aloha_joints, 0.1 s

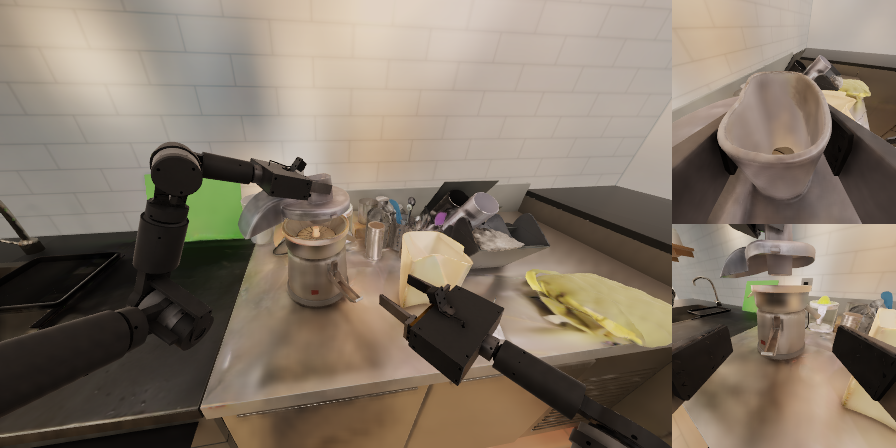R joints 128 -75 32 120 6 -45 -146, 496 -54 201, 64 76 -9, 77 -64 0, 86. L joints -151 -92 112 -102 -35 84 -4, 660 157 361, 68 -66 -33, -70 -71 0, 44. Torso joints 491. Base. Head 11 28. Camera 141 15 544, 86 17 -48, 20 -98 1
[-2.627, -1.608, 1.947, -1.788, -0.611, 1.466, -0.075, 0.51, 2.226, -1.310, 0.566, 2.097, 0.112, -0.781, -2.552, 1.00, 0.491, 0.000, 0.000, 0.000, 0.200, 0.497]

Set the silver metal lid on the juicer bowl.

[-2.625, -1.617, 1.959, -1.794, -0.596, 1.467, -0.083, 0.00, 2.226, -1.310, 0.566, 2.097, 0.112, -0.781, -2.552, 1.00, 0.491, 0.000, 0.000, -0.003, 0.200, 0.497]
